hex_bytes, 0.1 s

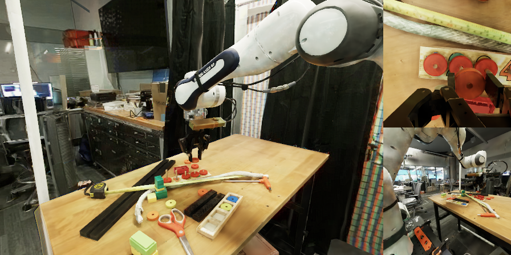R 5 327 760, -1 100 -3, -89 -2 -45, 35. Camera 423, -1 25 97, 100 3 0

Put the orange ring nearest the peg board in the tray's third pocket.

93E88182380E828741FFA
